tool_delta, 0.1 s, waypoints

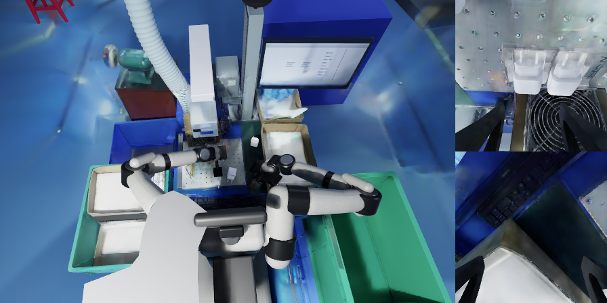R 164 1114 489, -1 100 -2, -79 1 62, 89. L -63 1135 637, -4 88 48, -99 2 -12, 50. Camera 1226, 0 87 50, 100 0 0

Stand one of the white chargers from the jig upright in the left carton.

L494494523502498506499
